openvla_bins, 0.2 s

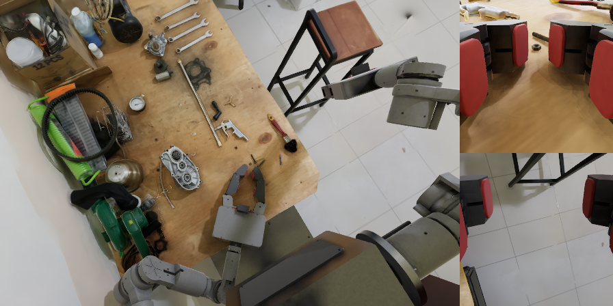R 392 -233 888, 13 -20 97, 94 -30 -19, 106. L 81 65 1038, 21 -88 42, 97 24 1, 29. Camera 1056, 1 -18 -98

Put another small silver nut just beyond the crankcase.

128 128 128 128 128 128 255 128 128 129 124 128 128 88
